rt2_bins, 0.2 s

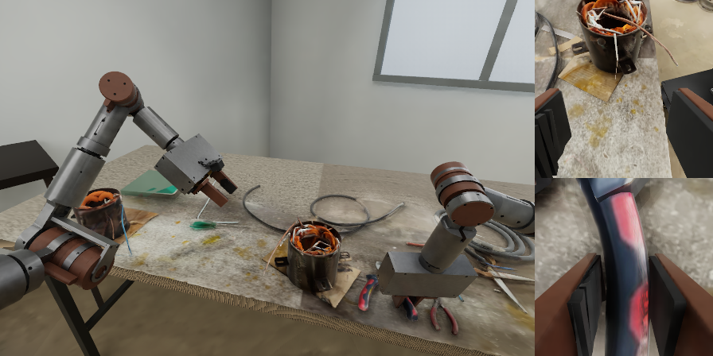R 516 -308 19, 23 -1 -97, -6 -100 0, 23. L 651 86 211, -18 -71 -68, -97 25 0, 50. Base. Camera 139 1 502, 90 -2 -44, -2 -100 1

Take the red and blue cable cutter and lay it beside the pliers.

0 128 128 128 128 128 128 137 128 128 128 128 128 128 75 128 128 128
